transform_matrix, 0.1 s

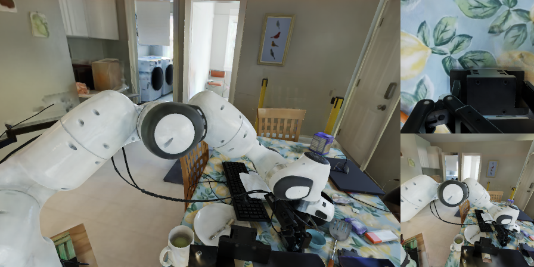R 678 -272 35, 1 -1 -100, 55 84 0, 72. Camera 91 -407 655, 61 67 -41, 76 -65 6
matrix: -0.836 0.548 0.007 0.678 0.548 0.836 -0.007 -0.272 -0.009 -0.002 -1.000 0.035; gripper: 0.072

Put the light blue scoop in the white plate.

matrix: -0.837 0.547 0.007 0.677 0.547 0.837 -0.007 -0.272 -0.009 -0.002 -1.000 0.035; gripper: 0.073
